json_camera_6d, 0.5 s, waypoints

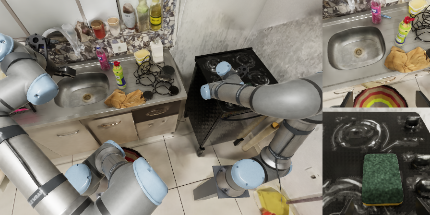R 521 -136 1134, 63 23 74, 28 82 -50, 88. L -411 -131 715, -4 5 100, 100 0 4, 87. Camera 1039, 2 -52 -85
{"right": {"position": [0.521, -0.136, 1.134], "rotation": [0.722, -0.523, -0.453, 0.281, 0.820, -0.499], "gripper": 0.088}, "left": {"position": [-0.411, -0.131, 0.715], "rotation": [-0.001, -0.999, 0.047, 0.999, 0.001, 0.043], "gripper": 0.087}}

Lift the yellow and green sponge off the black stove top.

{"right": {"position": [0.553, -0.124, 1.174], "rotation": [0.723, -0.523, -0.451, 0.282, 0.820, -0.498], "gripper": 0.088}, "left": {"position": [-0.411, -0.131, 0.715], "rotation": [-0.001, -0.999, 0.047, 0.999, 0.002, 0.043], "gripper": 0.087}}
